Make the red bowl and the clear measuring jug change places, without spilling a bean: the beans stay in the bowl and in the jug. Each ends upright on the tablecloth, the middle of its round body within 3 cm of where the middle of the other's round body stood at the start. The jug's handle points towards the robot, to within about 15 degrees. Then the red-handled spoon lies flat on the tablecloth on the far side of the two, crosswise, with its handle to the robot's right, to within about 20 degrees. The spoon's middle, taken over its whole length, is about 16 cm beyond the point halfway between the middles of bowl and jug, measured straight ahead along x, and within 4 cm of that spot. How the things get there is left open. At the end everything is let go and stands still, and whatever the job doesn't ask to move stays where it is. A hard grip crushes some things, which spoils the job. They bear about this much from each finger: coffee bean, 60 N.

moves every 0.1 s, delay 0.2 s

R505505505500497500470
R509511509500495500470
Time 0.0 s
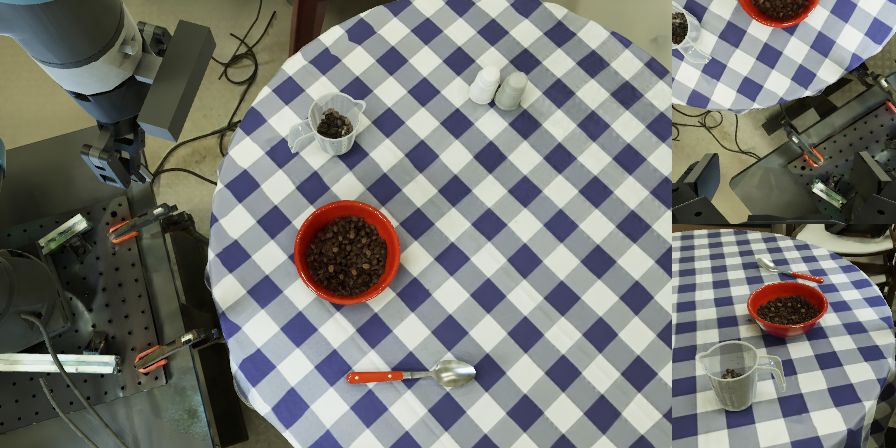C575 R454642311501600499470500405085

R522526522500487501470
R532540533500481501490
R545559547500473502482
R555573558500467502500
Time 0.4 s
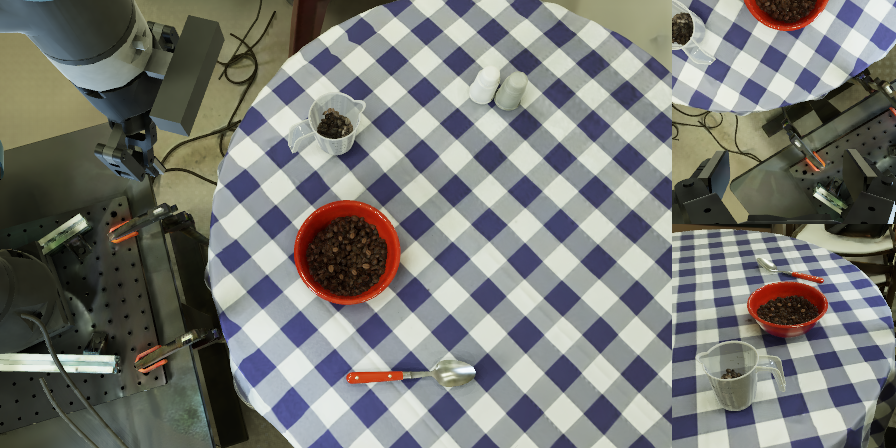C575 R458645314502600499476500403059

R561586565500463502500
R565595570500460502500
R561598567500461501500
R558598563500464501500
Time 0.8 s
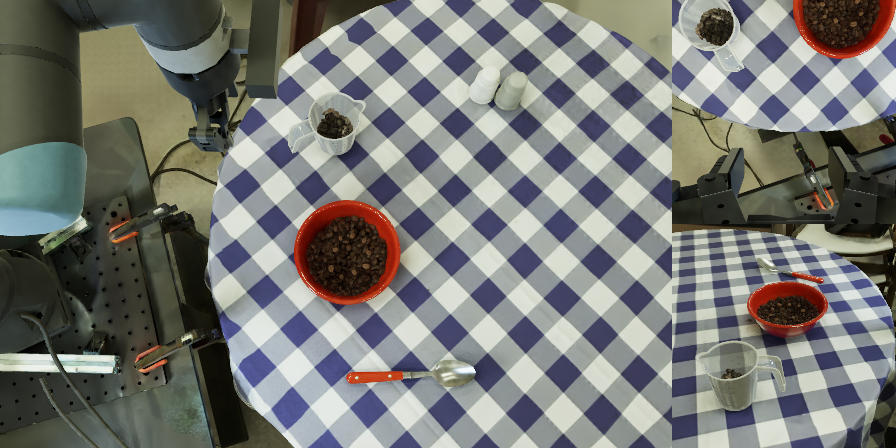C575 R470659326501600500499500400055

R546591551500471501500
R535583540500477500500
R522566526500485500500
R512551516500491500500
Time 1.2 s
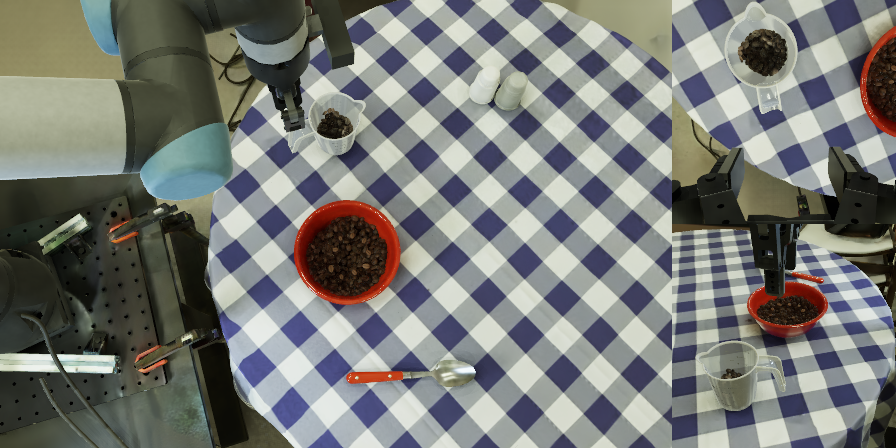C575 R485682340500600500529500404055

R505534508500495500500
R501522504
R499513502
R498508501
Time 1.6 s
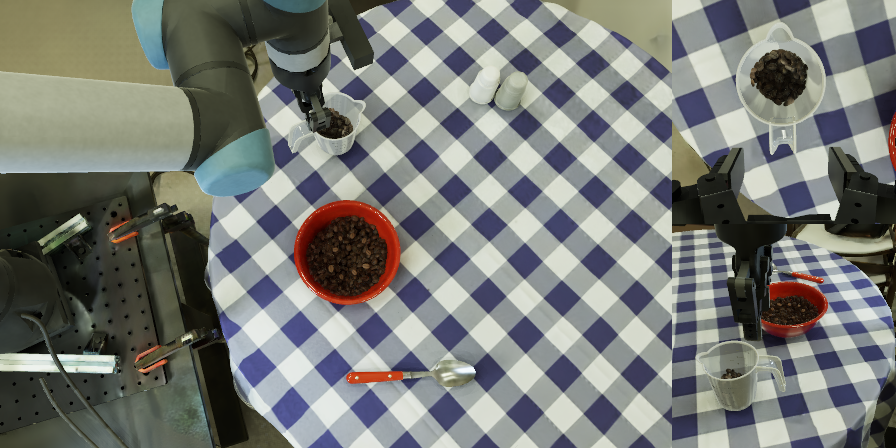C575 R489695345501600500538500408055

R497505501
R497504500
R497503500
R498502500
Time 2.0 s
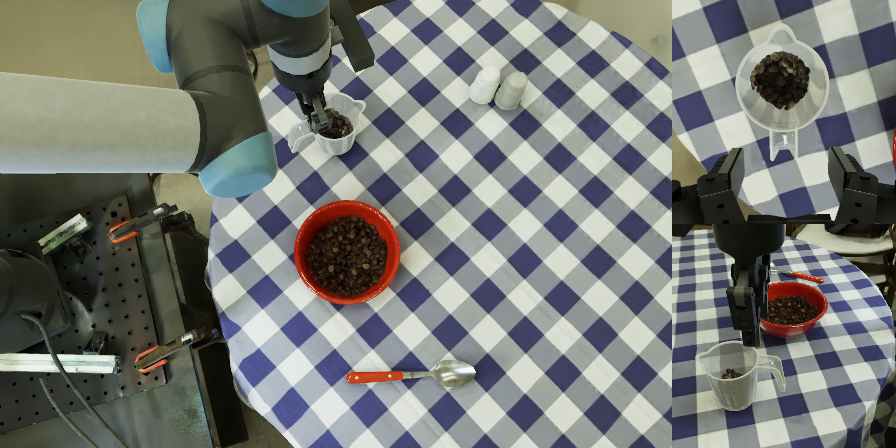C575 R489696346501600500539500408055

hold
hold
hold
hold
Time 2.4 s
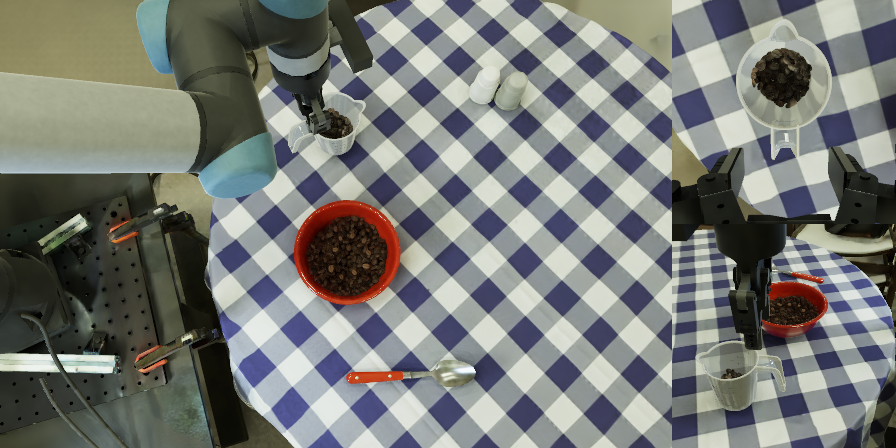C575 R489697346500600500539500408055

R497508499
R494517497
R490531496
R487543494
R488549494
R490551495
R494545496500500500500
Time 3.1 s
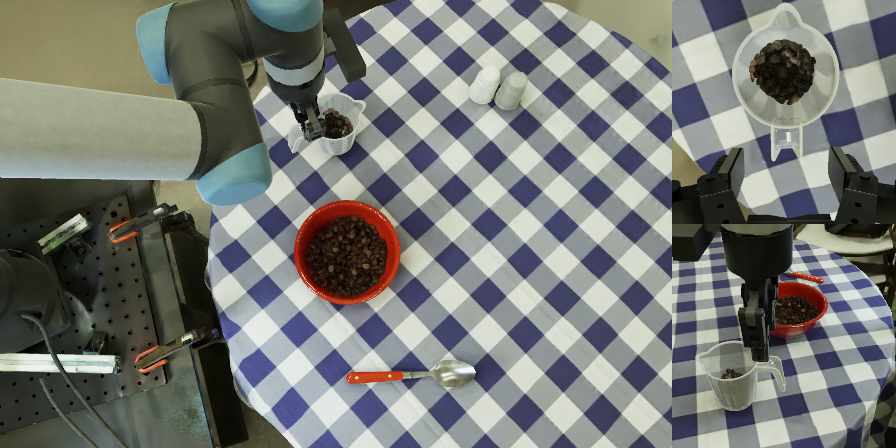C575 R486705345500600500539500408055

R497539497
R499528498
R501520498
R501513498
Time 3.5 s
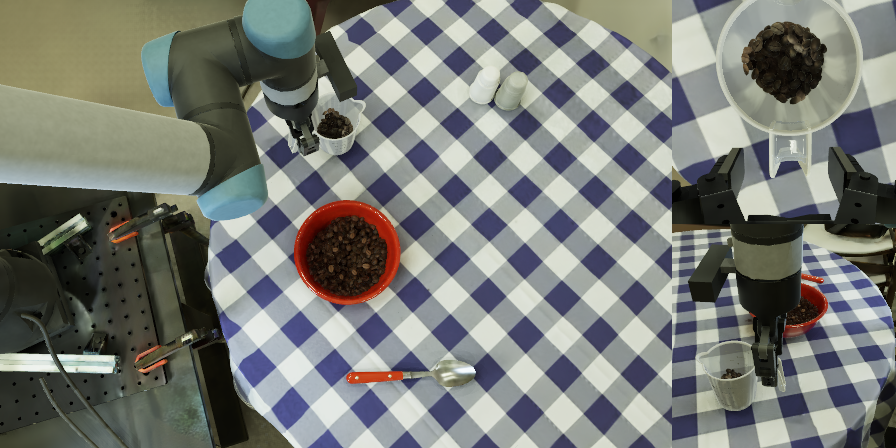C575 R484715344500600500539500408055

R501507498
R501504498500500500460
R502502499500500500460
R502500499500500500460
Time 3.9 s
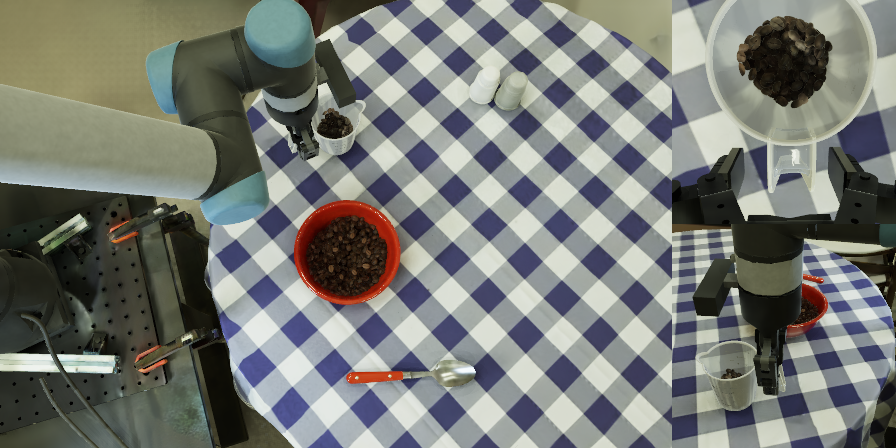C575 R484719344500600500540500408055

R502500499
R502499499500500500460
R502499499501500500472
R502495499500500500479
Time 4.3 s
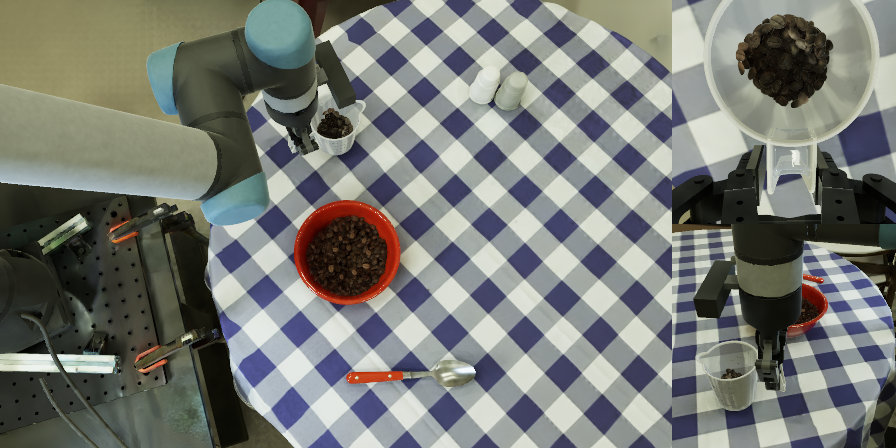C575 R484719344500600500540500408025

R501492500500500500479
R501485500500500500479
R501478500
R501477500
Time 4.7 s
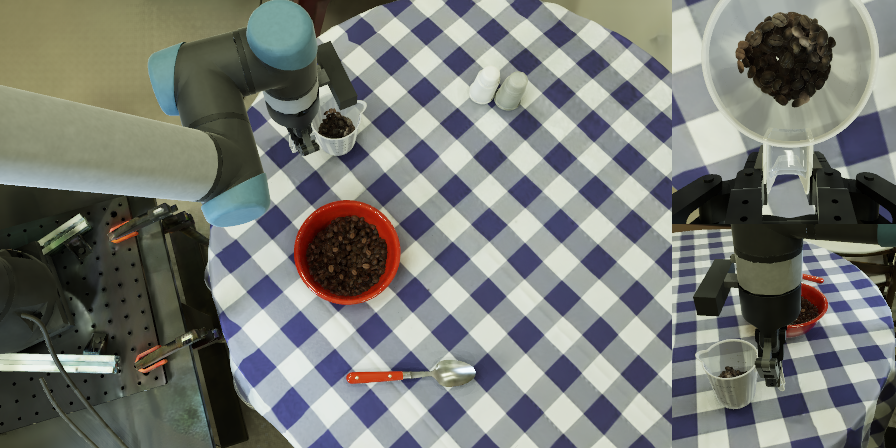C575 R484718344499600500540500408021

R501477501
R500483501
R500488501
R500492501
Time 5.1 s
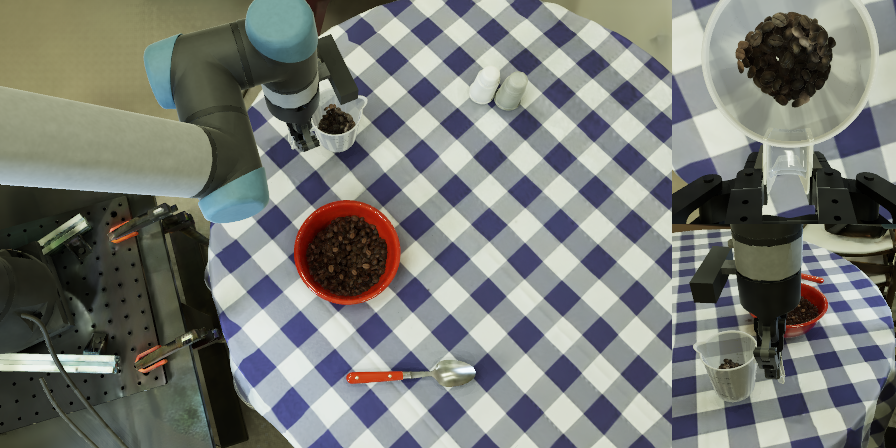C575 R485714344499600500540500408021

R500495501
R500496501
R500497501
R500498501
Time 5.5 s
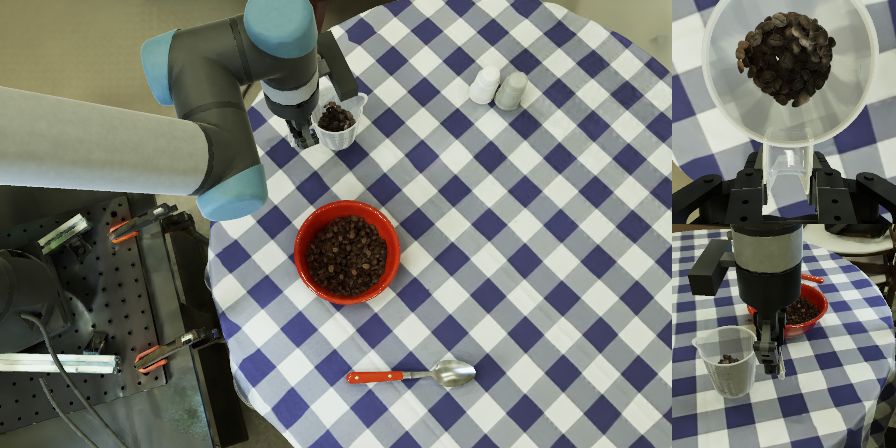C575 R485712344499600500540500408021

hold
hold
hold
R507500497
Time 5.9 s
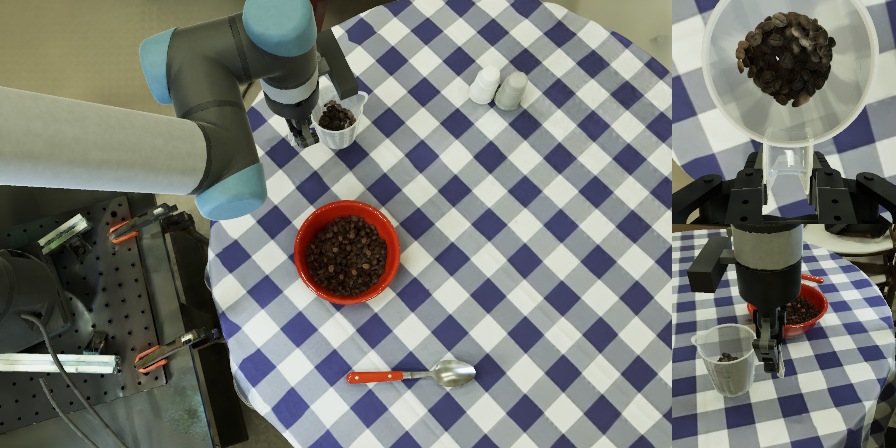C575 R485711344500600500540500408021

R514500493
R533499483
R550498474
R570499463
R586499454500499500490
R595505449
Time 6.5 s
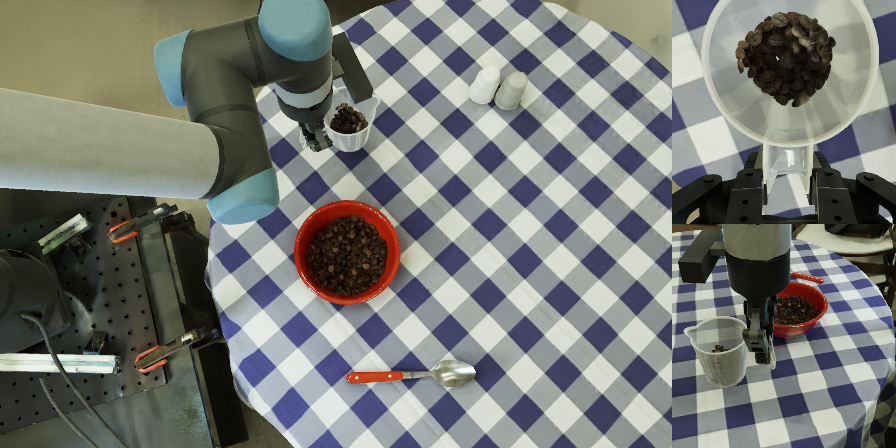C575 R491710341500600500540500408021

R599511446
R592517449500498500490
R584522453
R564524464
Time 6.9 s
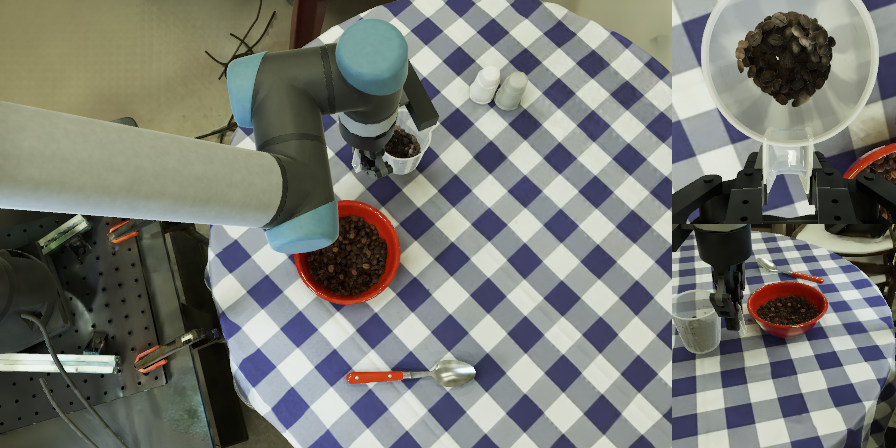C575 R516711329501600500541500409021

R546524473
R528521483
R515517489
R508513493
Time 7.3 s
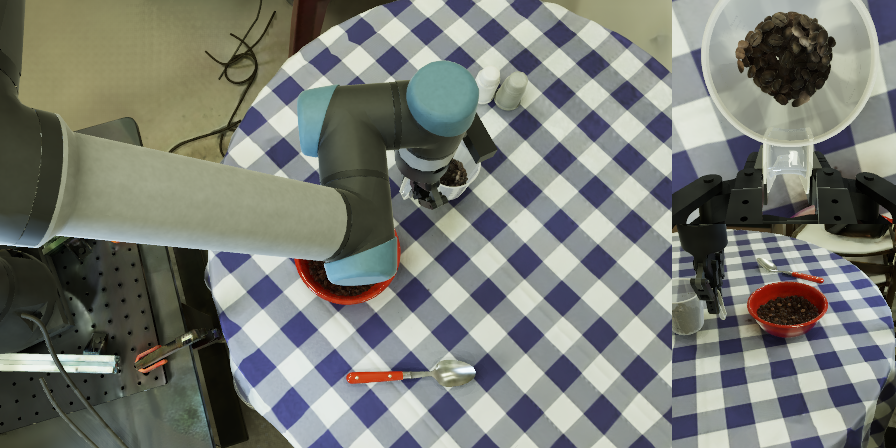C575 R530715321501600500542500409021

R504509495
R502506496500500501534
R501505497500500501534
R501504497500500501534
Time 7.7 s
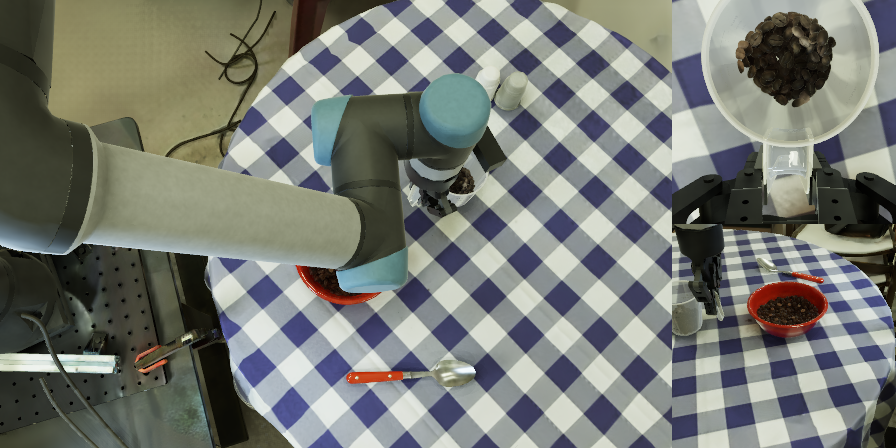C575 R533718320501600500542500409021

R500503498500500501534
R500502498500500500527
R499501499500500500513
hold
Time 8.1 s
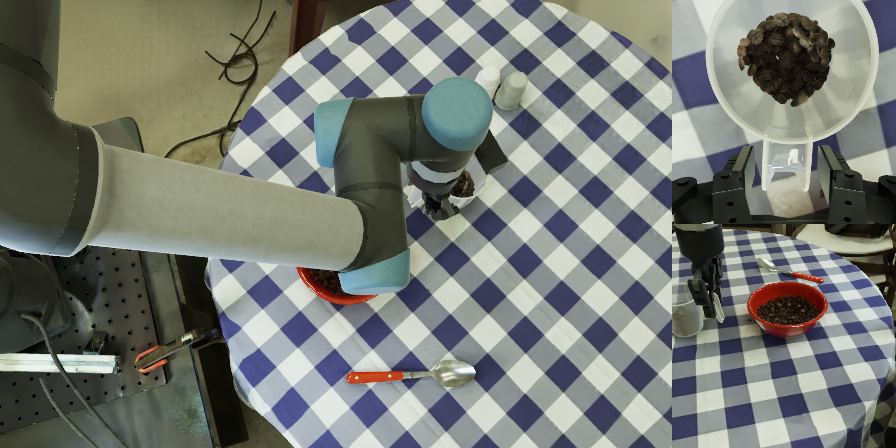C575 R533719319500600500542500409054

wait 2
R496496499
R493492498
R487482495
R482473492
R472466493496503498500
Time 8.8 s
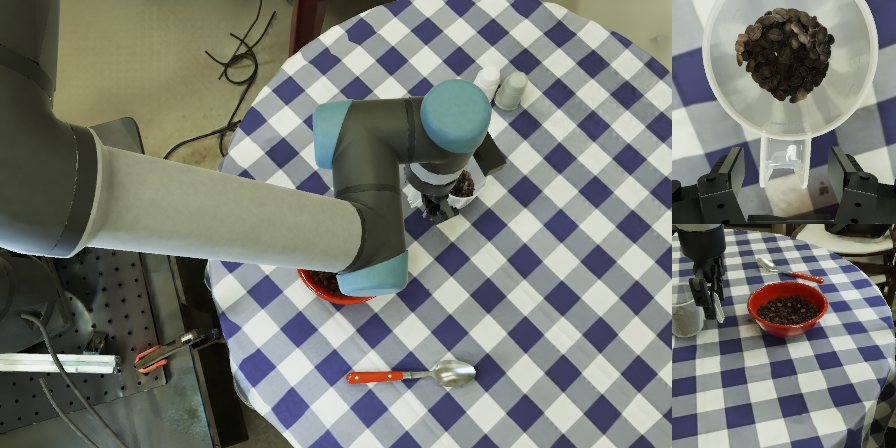C575 R532718319500600500542500409055

R464462495493506497500
R456465501486511494487
R451469508480515493487
R446477514475519492487
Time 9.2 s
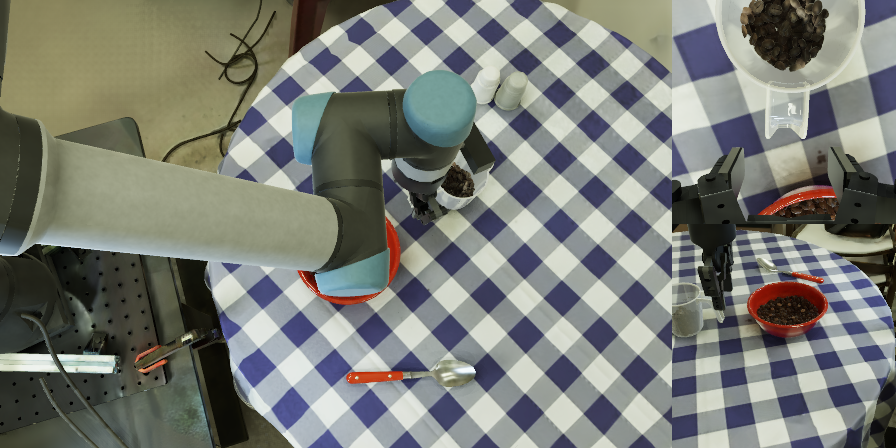C575 R526712317501600498540497408055

R444482519471522491490
R446487520471521492500
R450491520472520493500
R461493516478516494500
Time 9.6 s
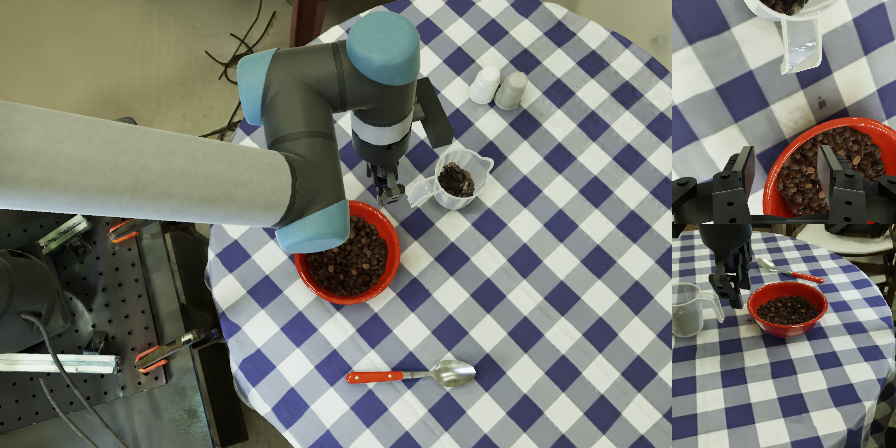C575 R512706320504597475523474406042

R471495512483512496500
R481496508490507497500
R489498505494504498500
R494499504497502499500
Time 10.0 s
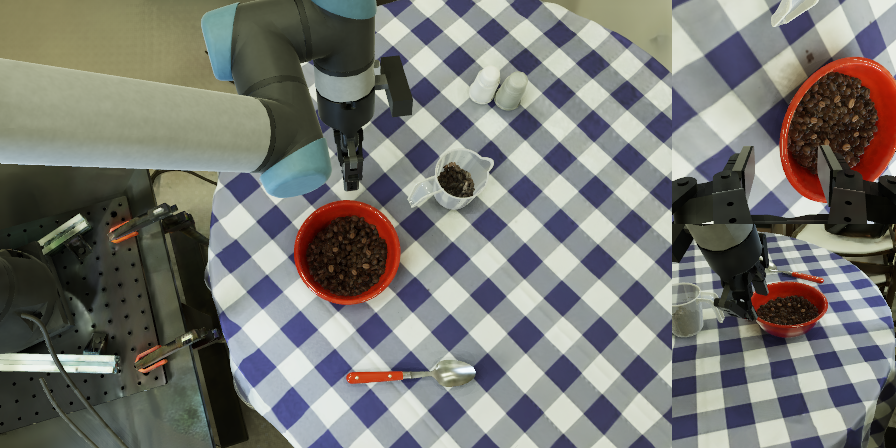C575 R503704324504590457510457410042

R497499503
R498499502
R498500502
hold
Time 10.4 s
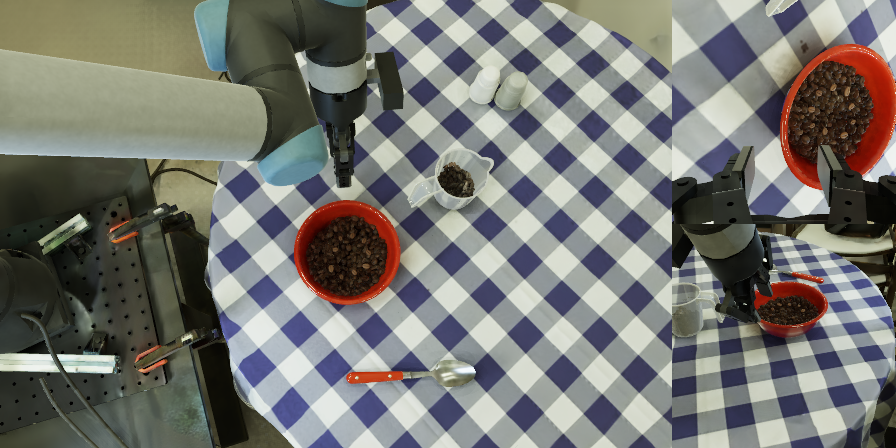C575 R502704324504589455507455411042

hold
R500507497
R501515493
R501529486
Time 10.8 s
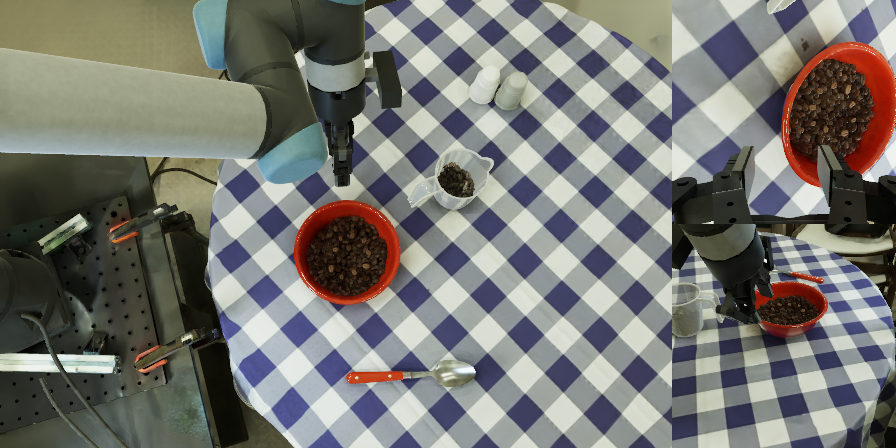C575 R501704324504589455508455411042

R502540480
R502545477
R502547475
R502542477
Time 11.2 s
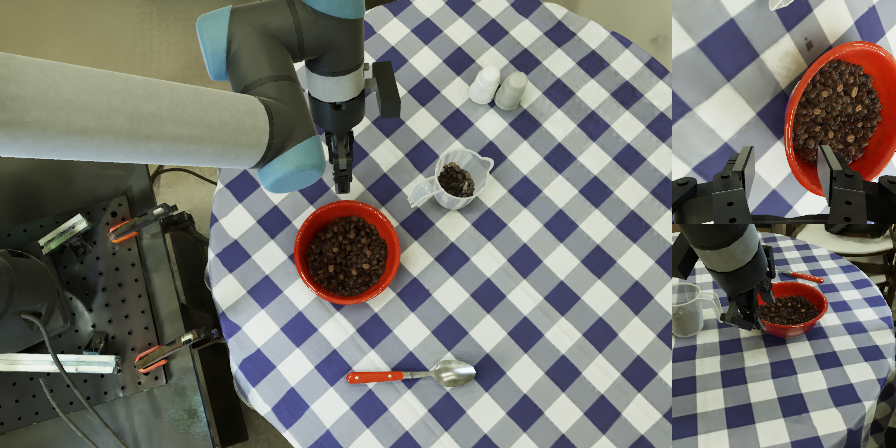C575 R502711322504589455508455411042

R502536480
R501527484
R501520488
R501513491
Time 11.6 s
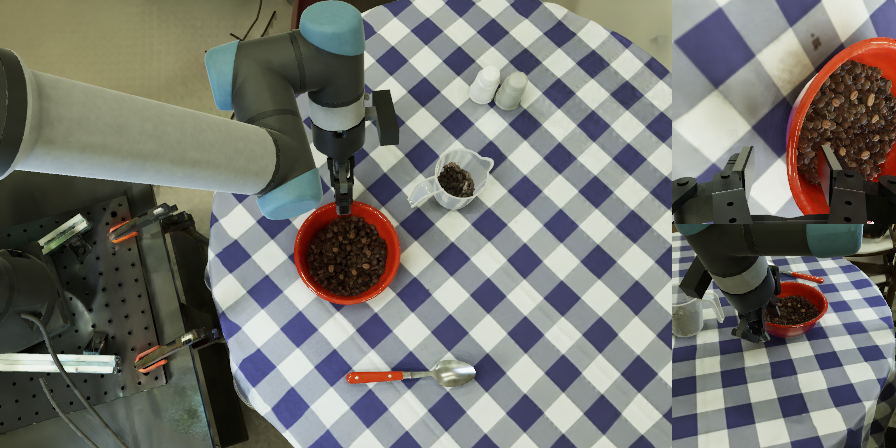C575 R502721317504589455508455411042

R501508494
R500504495500500500460
R500502496500500500460
R500501497500500500460
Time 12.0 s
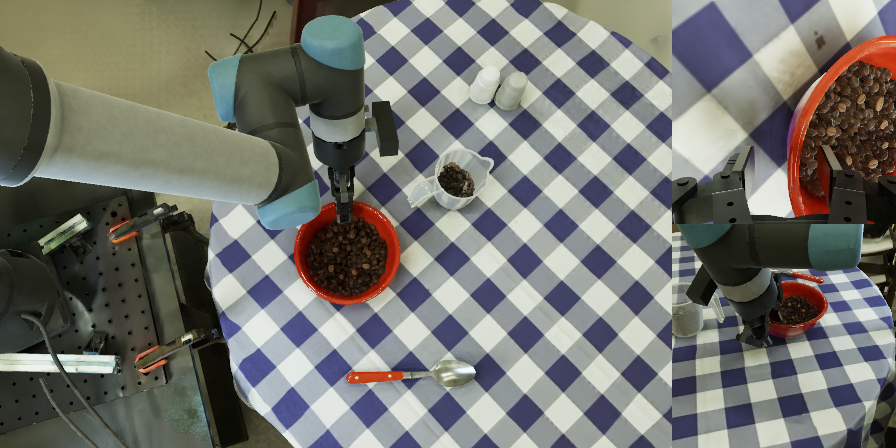C575 R502724316504589455508455411042

R500500498
R500500499500500500470
R500499500500500500485
R500496501500500500494
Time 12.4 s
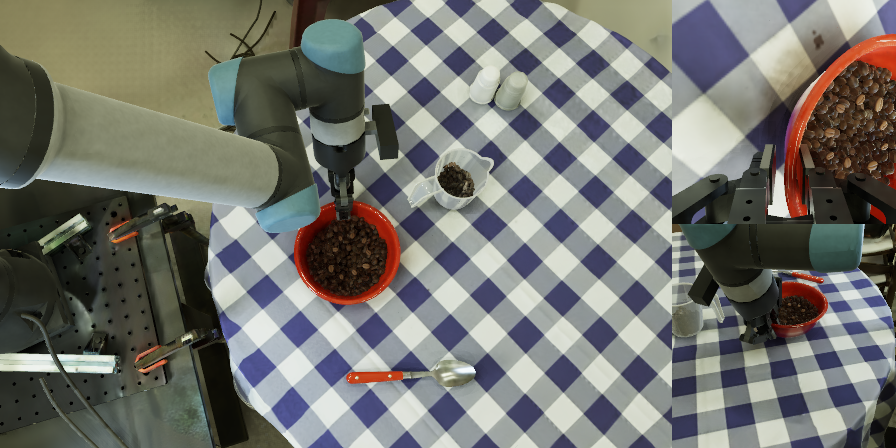C575 R502724315504589455508455411006

R500492501500500500494
R500485501500500500494
R500478501
R501476501
R501476501
